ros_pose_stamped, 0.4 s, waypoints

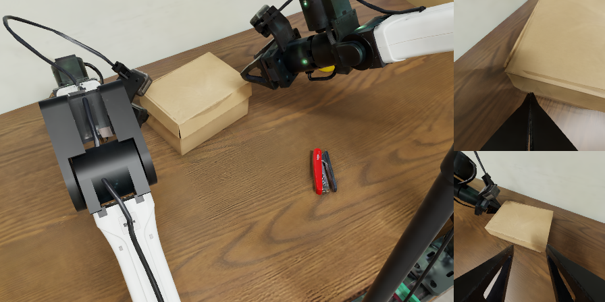R 446 -108 176, 72 43 -55, 51 -86 0, 49. L 549 96 50, 32 -68 -66, -90 -44 1, 0. Camera -93 260 694, 56 -32 -76, -50 -87 0
right_pose: {position: {x: 0.4461, y: -0.1081, z: 0.1757}, orientation: {x: -0.849, y: -0.233, z: -0.457, w: 0.126}}
right_gripper: {position: 0.0494}
left_pose: {position: {x: 0.5495, y: 0.0964, z: 0.0501}, orientation: {x: 0.775, y: -0.478, z: 0.347, w: 0.223}}
left_gripper: {position: 0.0000}

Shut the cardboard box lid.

right_pose: {position: {x: 0.4462, y: -0.1082, z: 0.1757}, orientation: {x: -0.849, y: -0.233, z: -0.457, w: 0.126}}
right_gripper: {position: 0.0502}
left_pose: {position: {x: 0.5538, y: 0.0747, z: 0.0431}, orientation: {x: 0.775, y: -0.480, z: 0.342, w: 0.229}}
